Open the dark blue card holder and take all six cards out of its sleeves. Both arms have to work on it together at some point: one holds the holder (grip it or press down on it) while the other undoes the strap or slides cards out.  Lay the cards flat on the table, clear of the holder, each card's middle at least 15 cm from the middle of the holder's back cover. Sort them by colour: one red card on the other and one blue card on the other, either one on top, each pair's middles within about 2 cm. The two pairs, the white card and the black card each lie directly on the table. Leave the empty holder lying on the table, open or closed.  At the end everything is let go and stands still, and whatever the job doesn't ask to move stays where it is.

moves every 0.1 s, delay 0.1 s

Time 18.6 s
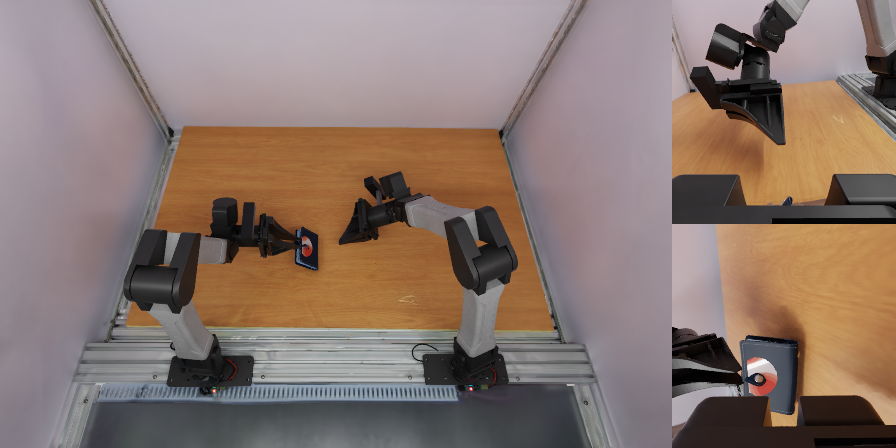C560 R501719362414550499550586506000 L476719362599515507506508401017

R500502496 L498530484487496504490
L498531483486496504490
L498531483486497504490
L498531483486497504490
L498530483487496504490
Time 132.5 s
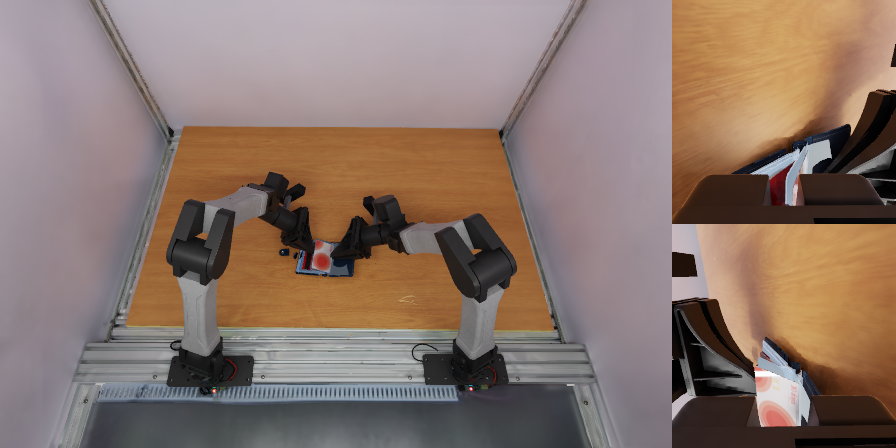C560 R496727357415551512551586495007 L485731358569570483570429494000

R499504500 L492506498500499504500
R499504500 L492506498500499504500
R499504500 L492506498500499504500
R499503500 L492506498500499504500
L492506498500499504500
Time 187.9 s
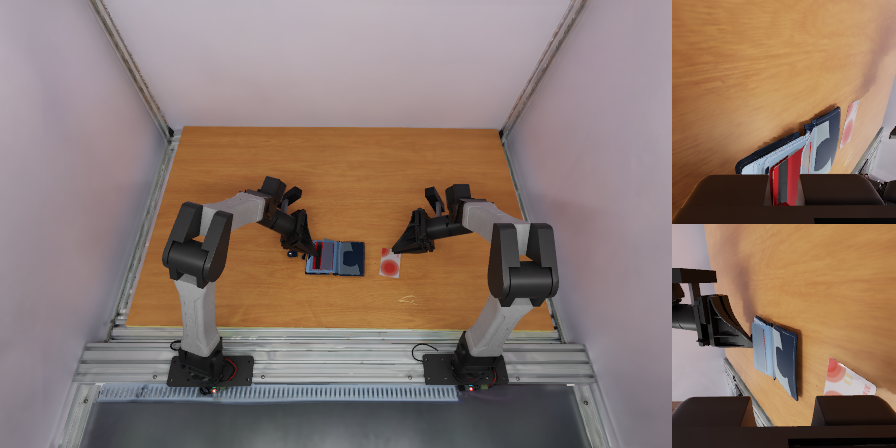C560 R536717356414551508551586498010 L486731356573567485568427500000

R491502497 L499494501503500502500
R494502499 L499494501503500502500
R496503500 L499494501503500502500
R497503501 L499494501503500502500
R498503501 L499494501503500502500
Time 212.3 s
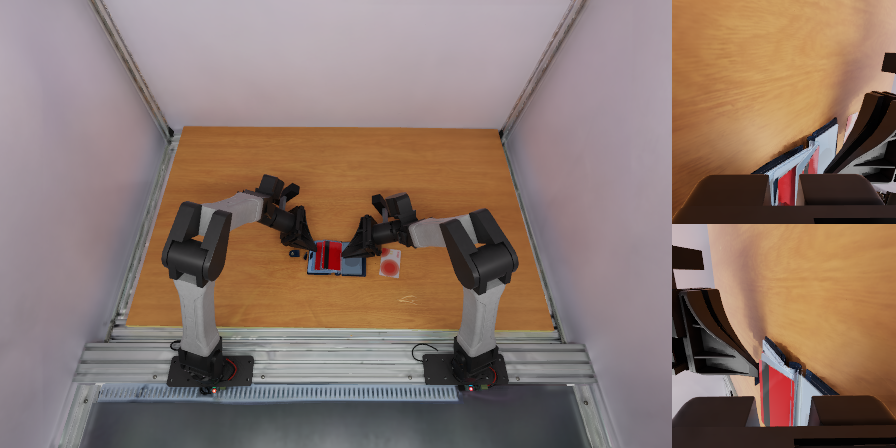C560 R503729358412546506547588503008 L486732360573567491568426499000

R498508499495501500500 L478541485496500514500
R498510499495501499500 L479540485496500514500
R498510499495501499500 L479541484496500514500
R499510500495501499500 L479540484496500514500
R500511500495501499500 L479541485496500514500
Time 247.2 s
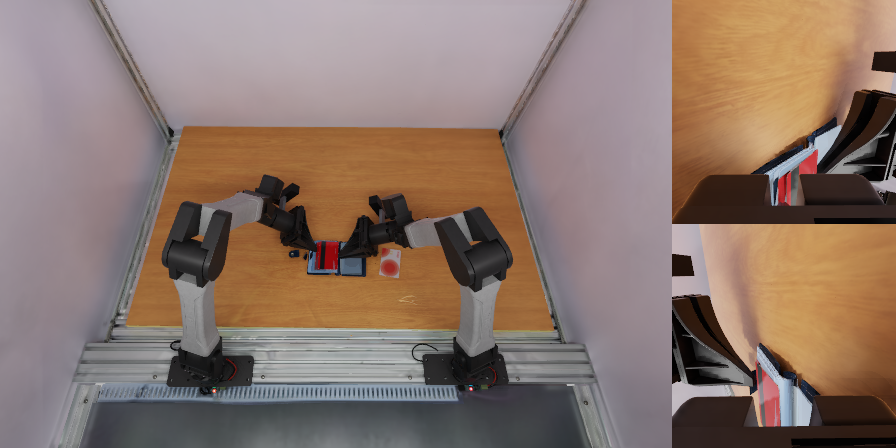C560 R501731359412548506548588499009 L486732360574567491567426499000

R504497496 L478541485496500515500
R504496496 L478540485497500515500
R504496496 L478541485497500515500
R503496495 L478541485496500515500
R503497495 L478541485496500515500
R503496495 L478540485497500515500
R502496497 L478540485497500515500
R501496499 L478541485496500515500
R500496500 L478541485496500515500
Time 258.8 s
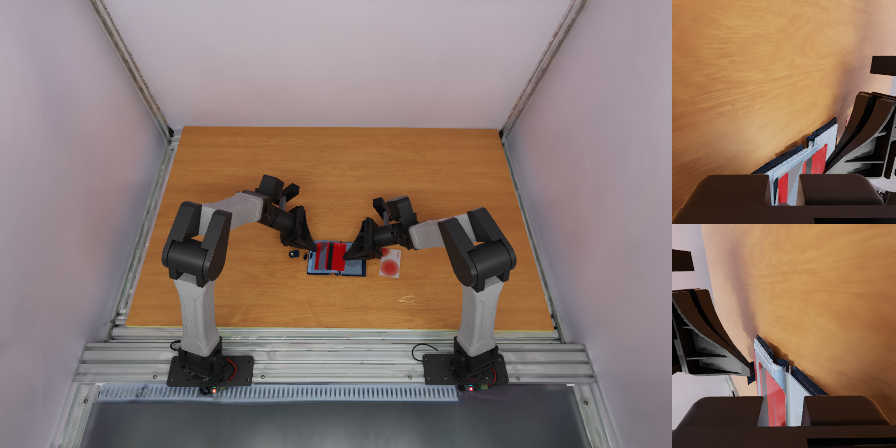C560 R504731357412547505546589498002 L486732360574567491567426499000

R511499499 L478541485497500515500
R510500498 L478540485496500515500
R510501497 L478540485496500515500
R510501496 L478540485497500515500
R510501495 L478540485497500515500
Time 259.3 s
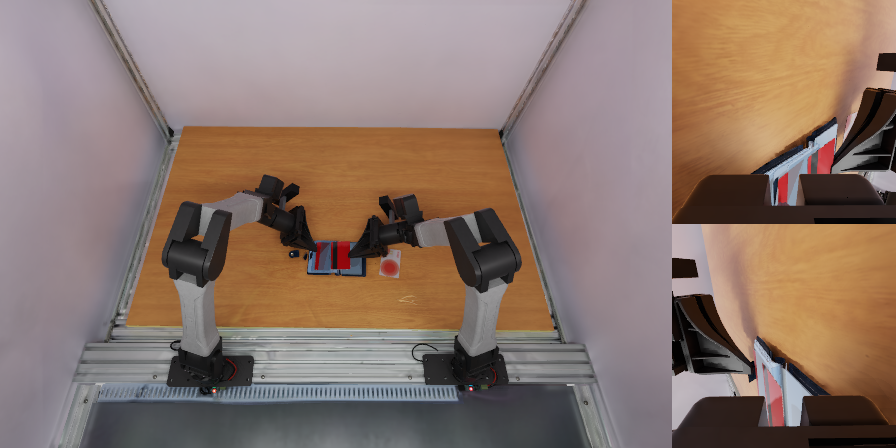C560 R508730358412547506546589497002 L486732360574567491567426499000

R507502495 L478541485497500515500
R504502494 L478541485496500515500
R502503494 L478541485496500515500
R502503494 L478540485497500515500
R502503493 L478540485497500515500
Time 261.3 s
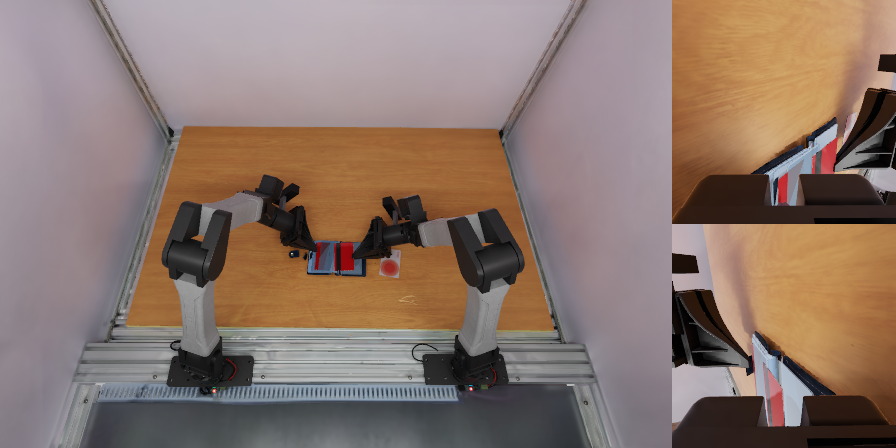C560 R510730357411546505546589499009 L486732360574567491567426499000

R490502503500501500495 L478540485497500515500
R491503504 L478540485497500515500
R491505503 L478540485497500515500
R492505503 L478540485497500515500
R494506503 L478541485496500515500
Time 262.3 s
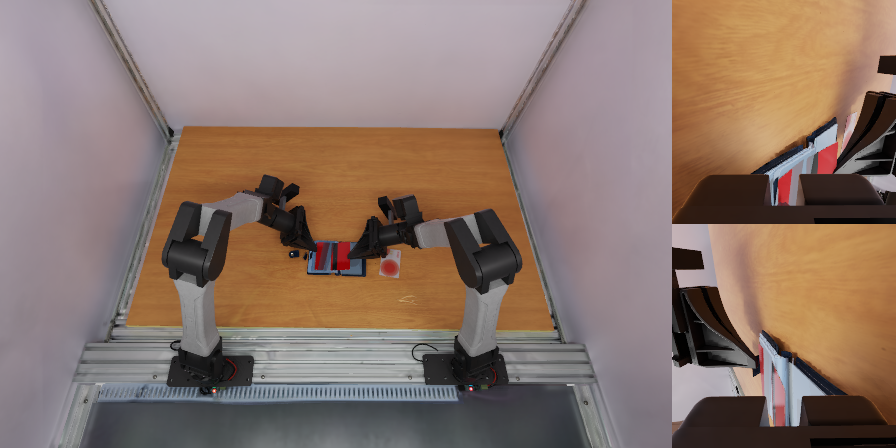C560 R507729357411545504545589499001 L486732360574567491567426499000

R497507504 L478541485496500515500
R497506504 L478540485497500515500
R498503504 L478540485497500515500
R499501504 L478541485497500515500
R500500504 L478540485497500515500
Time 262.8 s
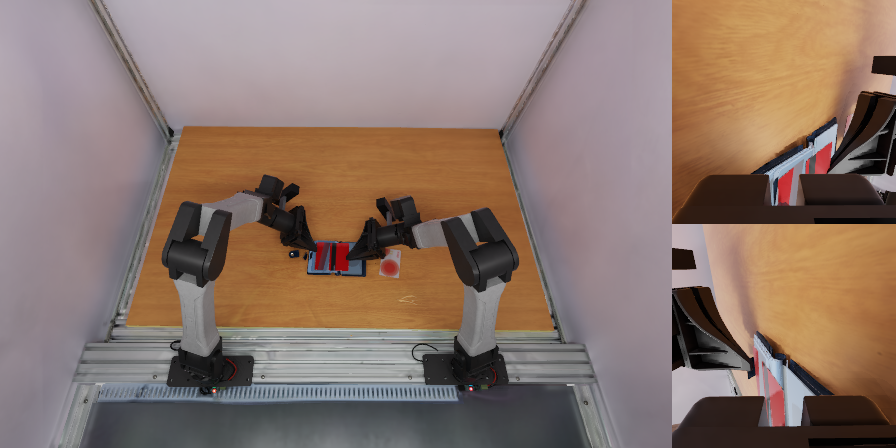C560 R506730357411546504546589498002 L486732360574567491567426499000

R501500503 L478541485496500515500
R501500503 L478541485496500515500
R501500503 L478540485497500515500
R501500502 L478540485497500515500
L478541485496500515500
L478541485497500515500
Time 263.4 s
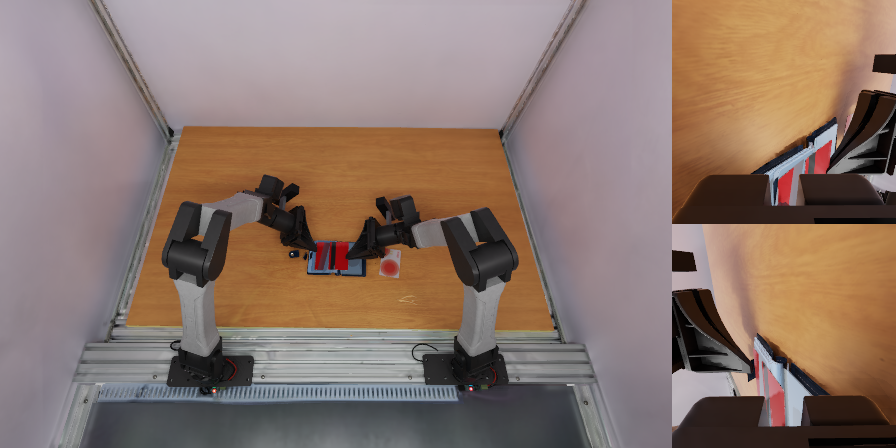C560 R506730357411546504546589499002 L486732360574567491567426499000

L478540485497500515500
R501500501500500500514 L478540485496500515500
R501500501500500500508 L478541485496500515500
R501499500500500500507 L478540485497500515500
R500499498 L478540485497500515500
R500497497 L478541485497500515500
R500497496 L478541485497500515500
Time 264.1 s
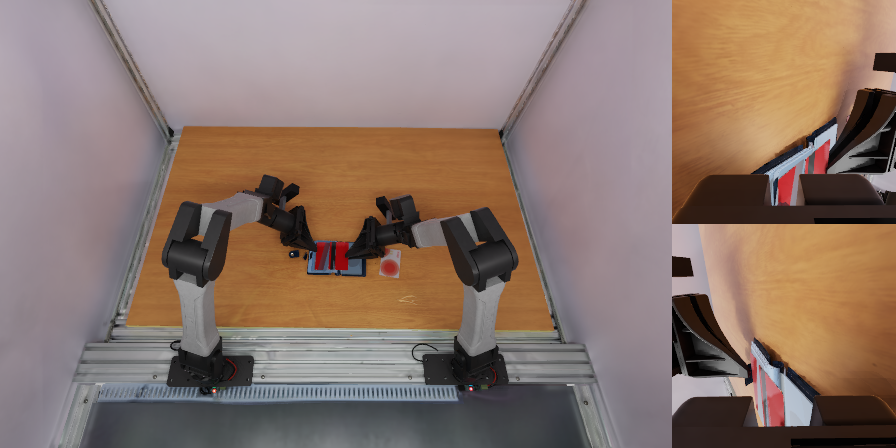C560 R506731358412547506547588498009 L486732360574567491567426499000

R499497497 L478541485496500515500
R499497497 L478541485496500515500
R498497497 L478540485497500515500
R497498498 L478540485497500515500
R496499499 L478541485497500515500
R495499499 L478541485497500515500
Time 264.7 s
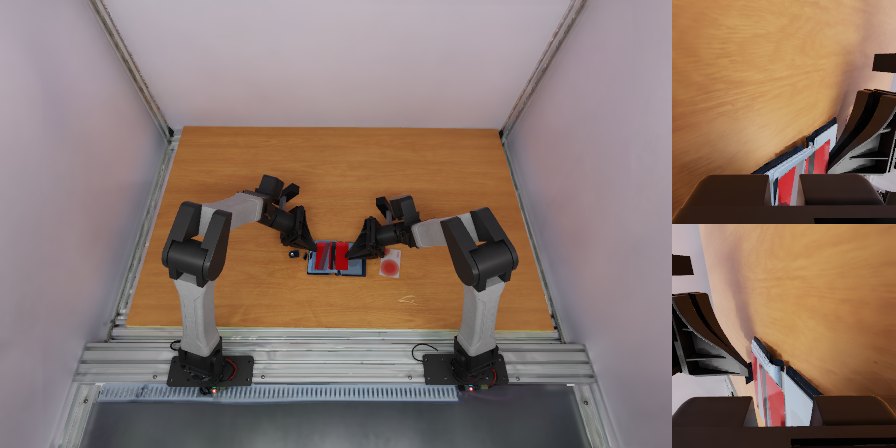C560 R506731358412547505547588498009 L486732360574567491567426499000

R495499499 L478540485497500515500
R495500499 L478540485496500515500
R496500499 L478541485496500515500
R496500499 L478541485497500515500
R496499499500500501491 L478540485497500515500
R496499499500500501491 L478541485497500515500
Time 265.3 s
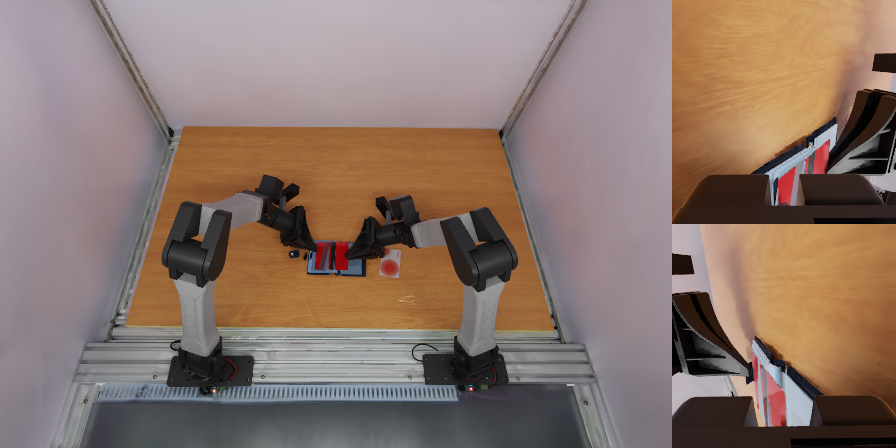C560 R506731358412547505547588499006 L486732360574567491567426499000

R497500498 L478541485496500515500
R499501498 L478541485496500515500
R499502498 L478541485497500515500
R500502499 L478540485497500515500
R500502499 L478540485496500515500
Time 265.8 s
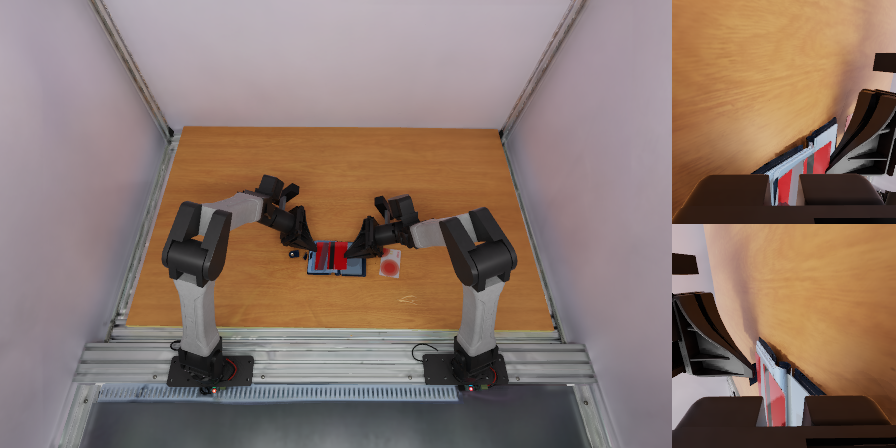C560 R505730358411546505546589499003 L486732360574567491567426499000

R501502499 L478541485497500515500
R501502499 L478540485497500515500
R501502499 L478541485496500515500
R501502499 L478541485496500515500
R501502499 L478541485497500515500
R501501499 L478540485497500515500
L478541485496500515500
L478540485497500515500
L478540485497500515500
L478541485497500515500
R505500499 L478541485496500515500
R510499499 L478541485496500515500
R516499499 L478540485497500515500
R519498499 L478540485497500515500
R521496500 L478541485497500515500
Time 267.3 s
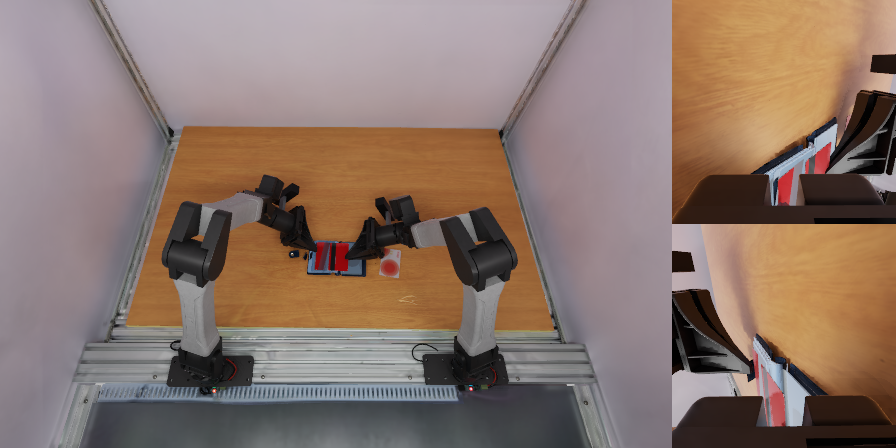C560 R506731357411546504546589497003 L486732360574567491567426499000

R521495500 L478540485497500515500
R521491500504500499498 L478541485496500515500
R522488501505500499497 L478541485496500515500
R522484502506500497497 L478541485497500515500
R522480503507499495498 L478540485497500515500
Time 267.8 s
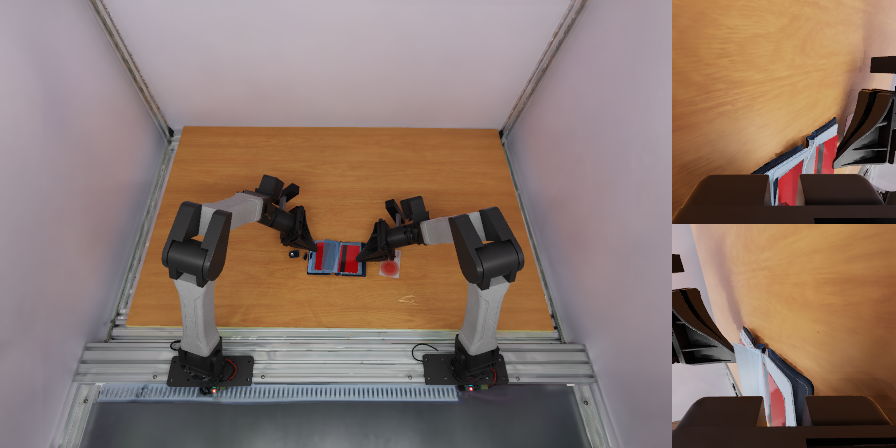C560 R514731356412548501548587492003 L486732360574567491567426499000

R525479496509500497498 L478540485496500515500
R527481493513500499498 L478541485497500515500
R529485482512501499499 L478541485497500515500
R528490472509501499500 L478541485496500515500
R525492467508501500500 L478540485496500515500
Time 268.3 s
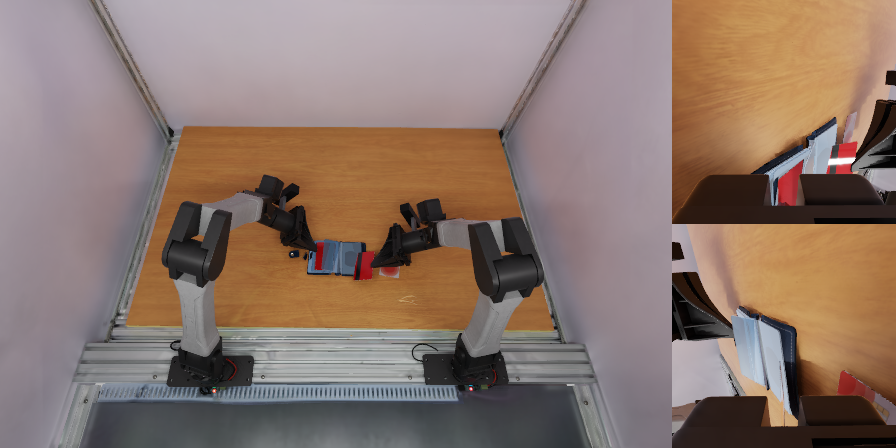C560 R524728348414551502551586492000 L486732360574567491567426499000

R524493467507500500500 L478540485497500515500
R522494468507500500500 L478540485497500515500
R518495473508500501500 L478541485497500515500
R514494481509500501500 L478540485497500515500
R511497485507500501500 L478541485496500515500
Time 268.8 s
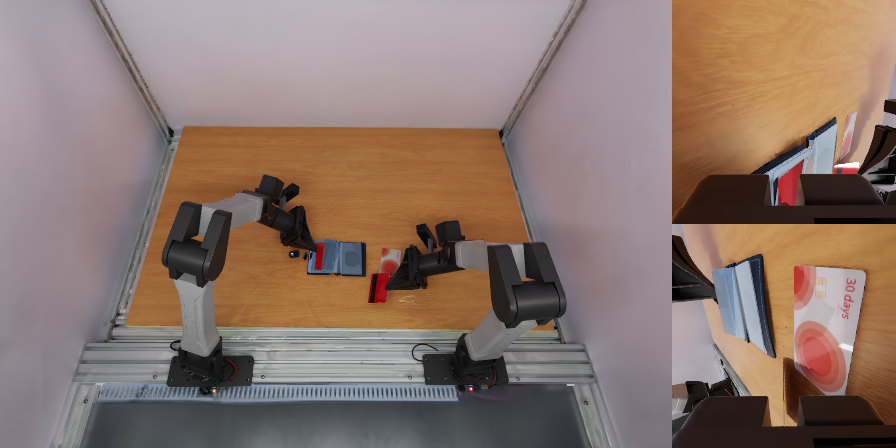C560 R532728333415552504552585492000 L486732360574567491567426499000

R509500488507500501500 L478541485496500515500
R508502490506500501500 L478540485497500515500
R507502492506500501500 L478540485497500515500
R507501495506500500500 L478541485497500515500
R507501497507500500500 L478541485497500515500
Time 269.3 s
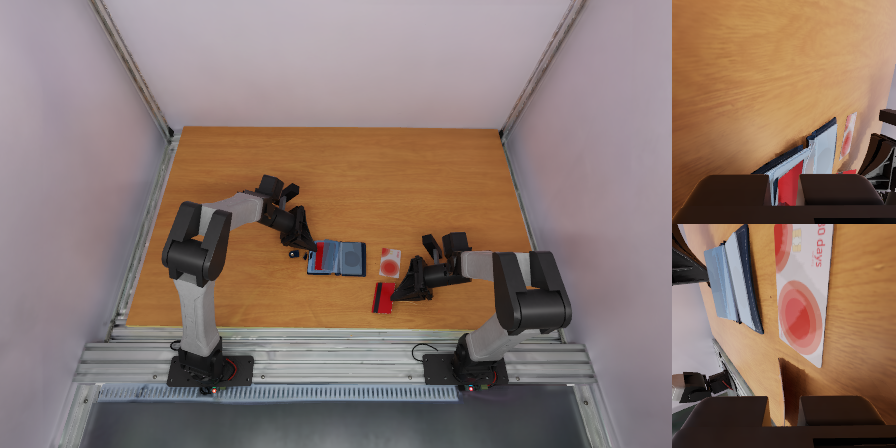C560 R535730327414551504550586492000 L486732360574567491567426499000

R506501499507500499500 L478540485497500515500
R505503501506500499500 L478540485497500515500
R504505502506500499500 L478540485497500515500
R504506503506500499500 L478541485496500515500
R504505503505500498500 L478541485497500515500
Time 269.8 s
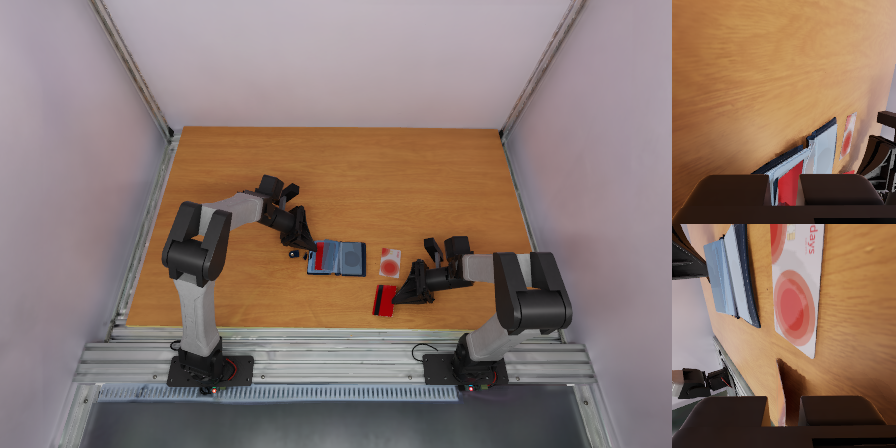C560 R536731326413549505549587494000 L486732360574567491567426499000

R504504503504501498500 L478540485497500515500
R504504503504501498500 L478541485496500515500
R504504503504501498500 L478541485496500515500
R504503503503501498500 L478540485497500515500
R503502503503500498500 L478540486497500515500
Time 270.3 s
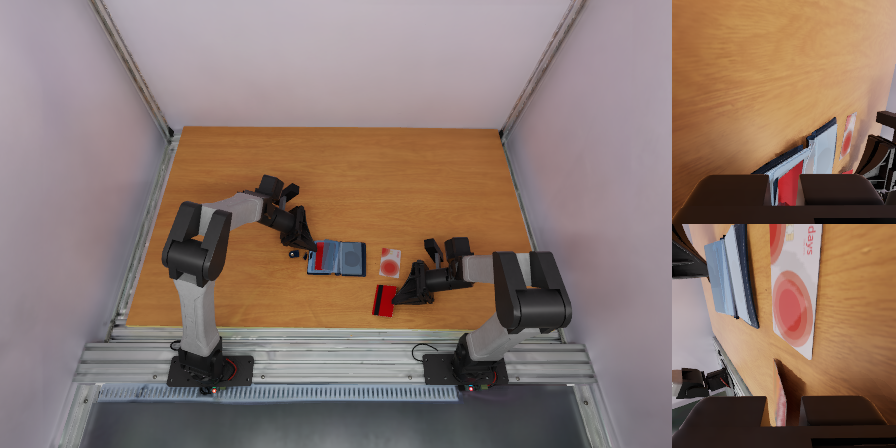C560 R536731326413549506549587495001 L486732360574567491567426499000

R503502503503500498500 L478541485497500515500
R502502502502500498500 L478540485497500515500
R502502502 L478540485497500515500
R501501502 L478540485496500515500
R501501502 L478541485496500515500
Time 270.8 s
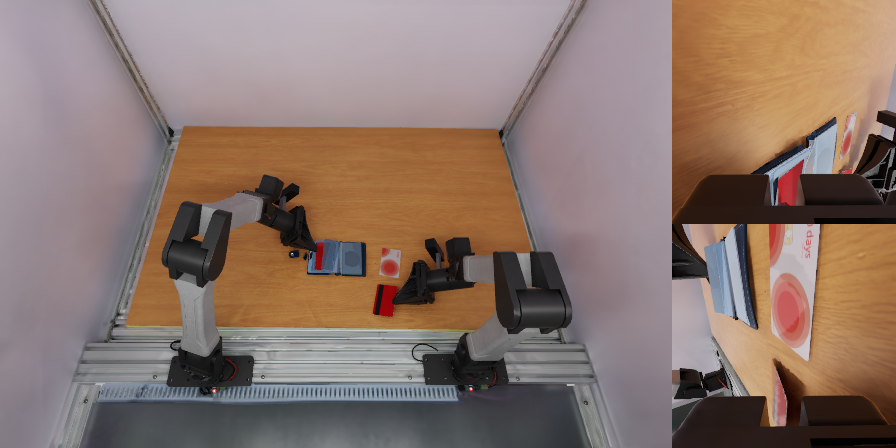C560 R536732326413549506549587496001 L486732360574567491567426499000

L478540485497500515500
L478540485497500515500
L478541485497500515500
L478540485497500515500
R500499501 L478541485496500515500
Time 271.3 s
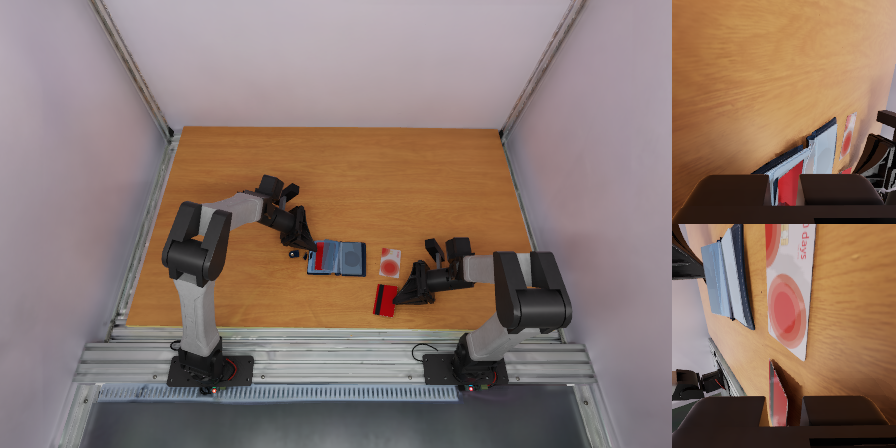C560 R537732326414551506550586496001 L486732360574567491567426499000

R500498501501500500514 L485528491497500512500
R500498501501500500508 L492516497497500509500
R499498501501500501507 L494512499497500508500
R504497500 L496506500499501505500
R508495499 L499500500500501502500
R509484499 L498492500
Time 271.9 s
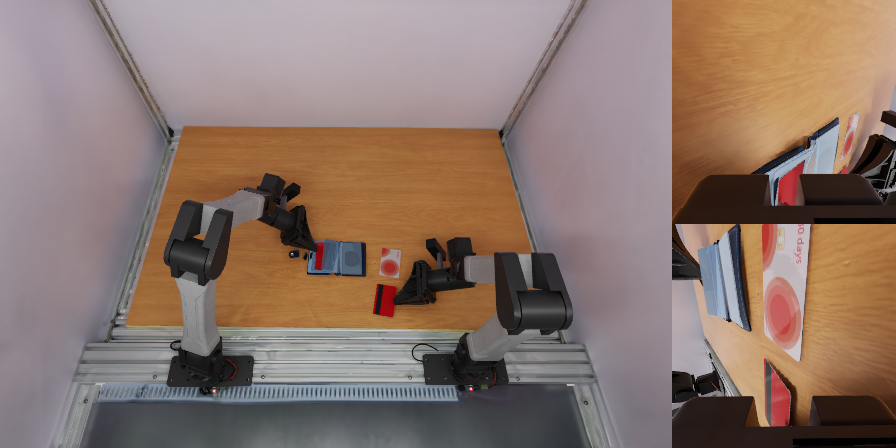C560 R538733326415552507552585496008 L486732360572568488569427501000

R507475503502499502500 L498485500
R499463508505498502500 L498486500
R491457511507499503500 L499489501503501500500
R488466524505499503500 L500494497503501499500
R487475534500499503500 L501498492503501499500
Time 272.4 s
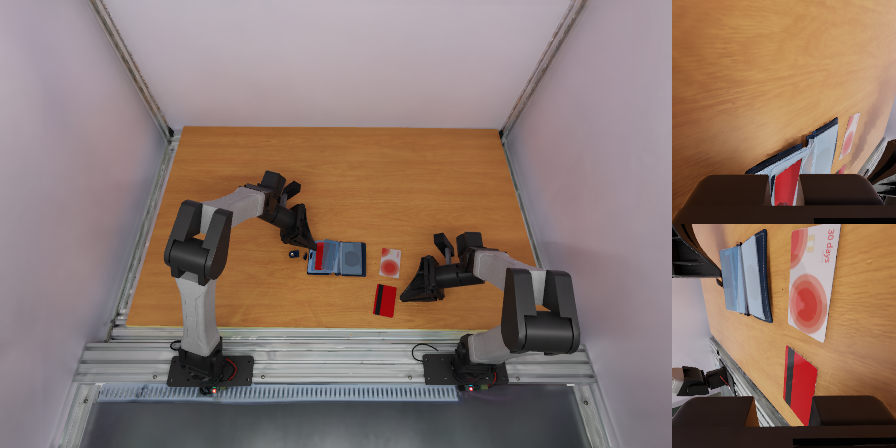C560 R540723327415553508553585499008 L486730360571570487570429503000

R489484533496499503500 L501499490503501499500
R489491534495499503500 L502501486
R488494532495499503500 L502500487
R487495531495499503500 L503500489
R489495521496499503500 L501500489
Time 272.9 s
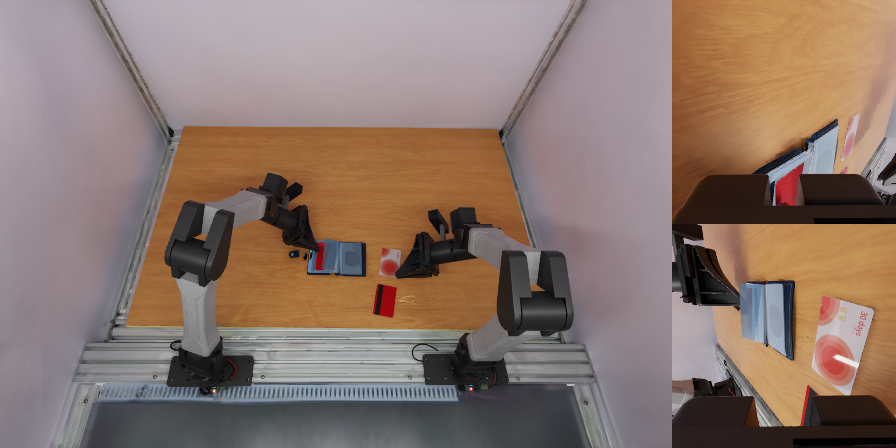C560 R537719341415552508553585501008 L487732360572569489569428500000

R490497518496499503500 L500500488
R490498517496499503500 L498500489
R490498517496499503500 L498501489
R490498515497499503500 L498501489
R491498513497499503500 L498501489
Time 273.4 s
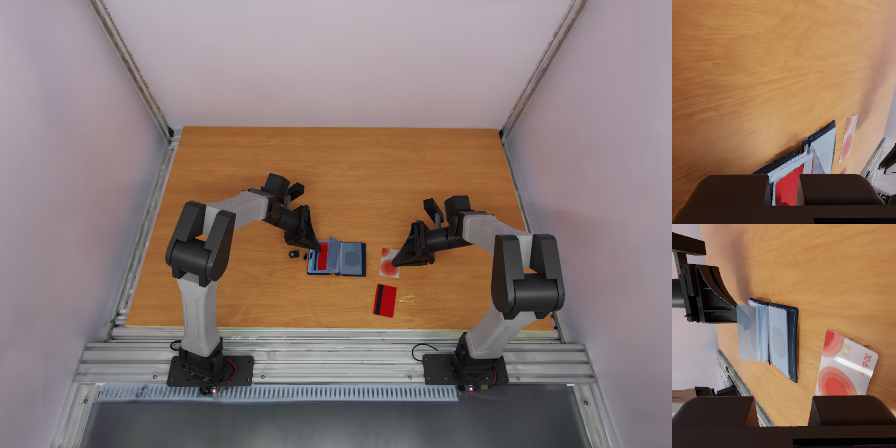C560 R536719348415552507552585500008 L489732360572568490569427500000

R491498511497499503500 L498501488
R491498510497499502500 L497501488
R491498510496499503500 L498501490
R491499511496499503500 L498501490
R492499507496499503500 L498501491
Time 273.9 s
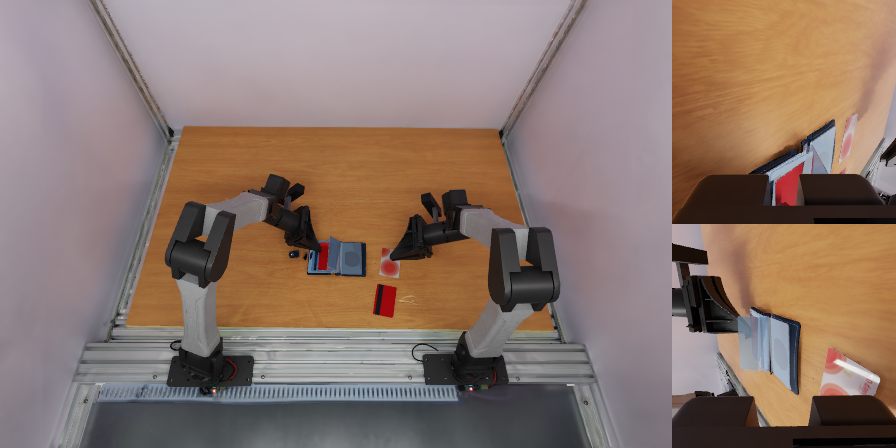C560 R535719352415552507553585501008 L489732360572568490569427500000

R492498503496499503500 L498501492
R492497502496499503500 L498501496
R492497502496499503500 L499501497
R492498501496499503500 L499501498
R493498500496499503500
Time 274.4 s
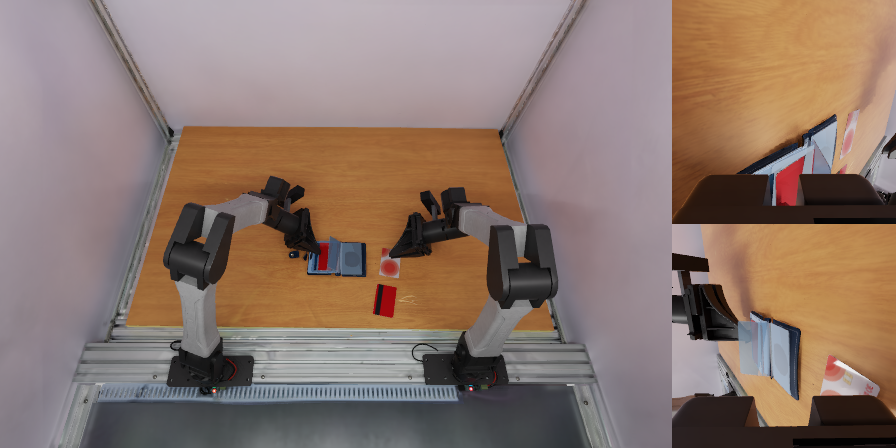C560 R535719354415552506553585501008 L489732358572569489569428500000

R494498499497500503500
R496497500498500502500
R497496500
R498497501
hold
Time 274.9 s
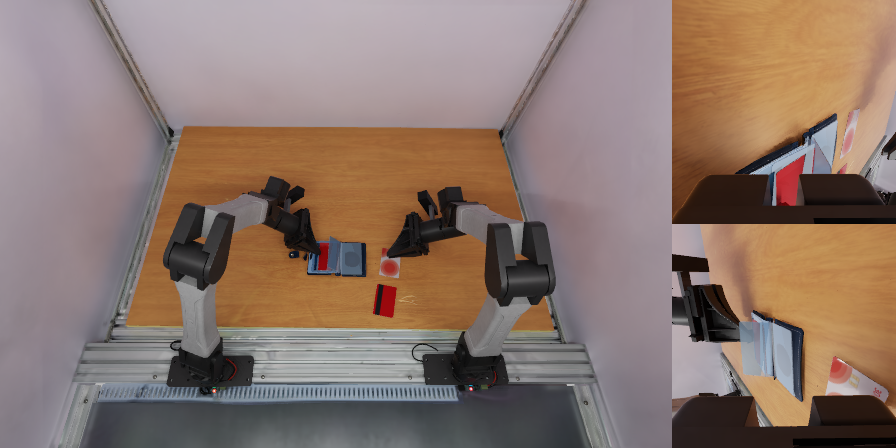C560 R533719354414551505551586499008 L489732358572569489569428500000

hold
hold
hold
L499493500
L499485500
L500486503
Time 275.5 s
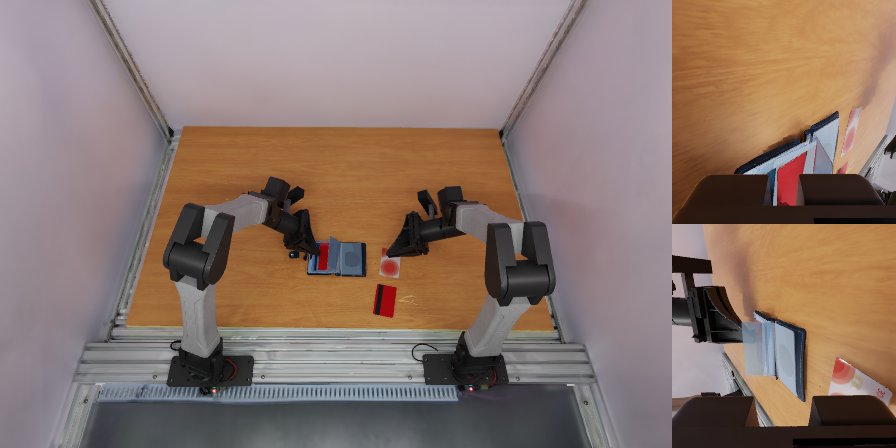C560 R533719354414551505551586499008 L488731356571570487571429502000

L502486508504500498500
L511485510505500497500
L519484510505500496500
L529483510505500496500
L535483511505499496500
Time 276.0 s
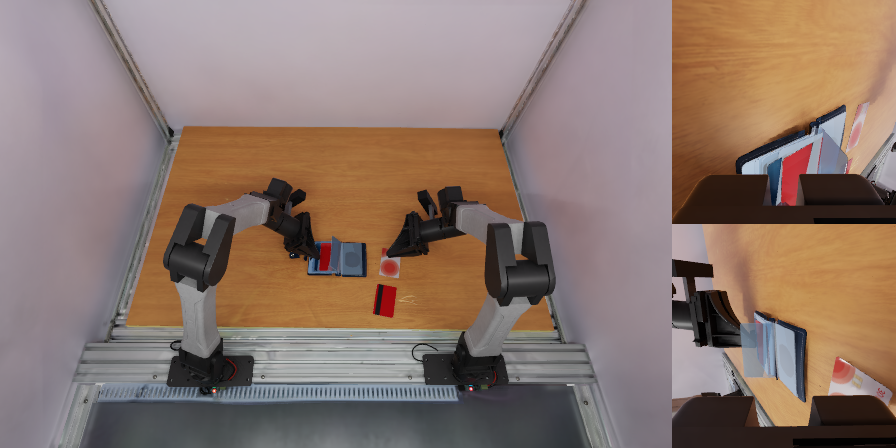C560 R533718354414551505551586499008 L489732354568572486573431502000

L539482511504499496500
L540482513503498496500
L539483515502497495500
L537486517502496495500
L535493515500496496500
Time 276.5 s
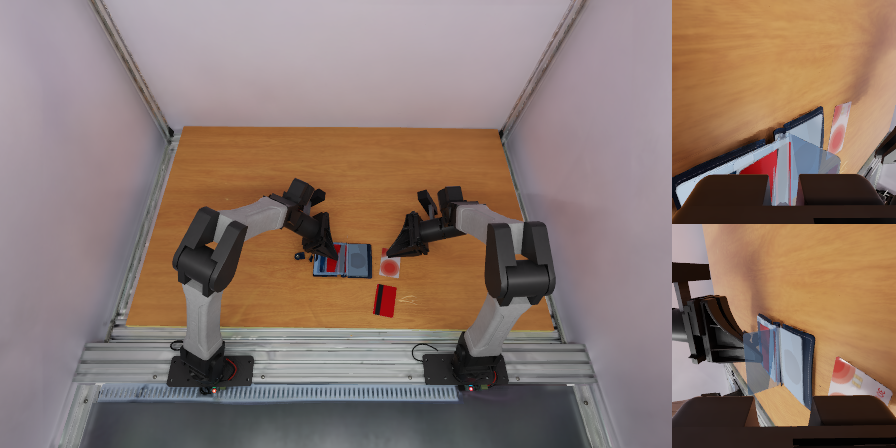C560 R533718354414551505551586499008 L502729353568572487572431498000

L534500513499497497500
L525500513499497497500
L517498513499497497500
L498487516500497496500
L484479517501497496500
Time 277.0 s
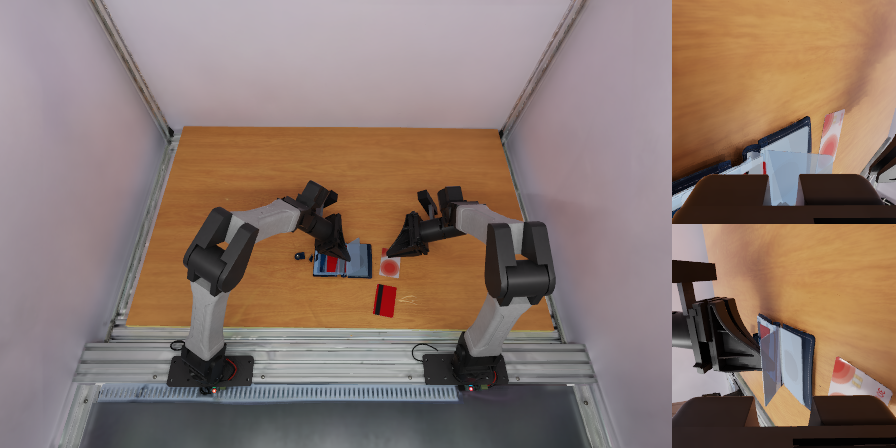C560 R533718354414551505551586499008 L509731352568572487573432499000

L472478517502498495500
L464476520505499493500
L462476516506501492500
L477479510505502492500
L482484507505503492500
